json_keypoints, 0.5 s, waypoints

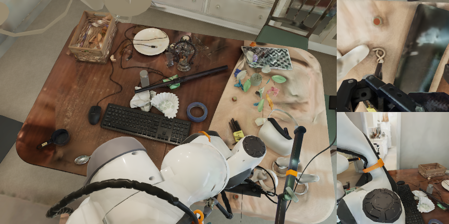R 232 -401 152, -2 -2 -100, 17 98 -2, 85. Camera 20 -151 1130, 45 0 -89, 1 -100 1
{"arm": {"points": [234.6, -399.5, 271.8, 223.0, -453.0, 152.8, 241.1, -349.8, 150.8]}}

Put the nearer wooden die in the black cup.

{"arm": {"points": [165.3, -451.2, 219.4, 153.9, -502.9, 99.6, 176.9, -400.7, 99.2]}}
